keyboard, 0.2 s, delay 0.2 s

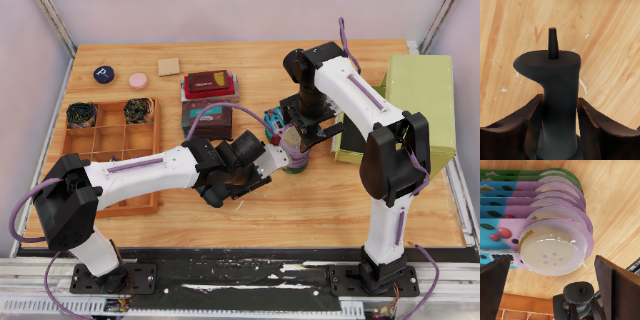R 116 800 511, 9 99 4, 38 0 -93, 87. L -20 840 402, 37 86 34, 38 19 -90, 35. Camera 936, -3 88 48, 100 3 0

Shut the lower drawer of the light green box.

R> d17 r10 w20 i3 q6 l4 L> a2 f4 k4 q7 x35
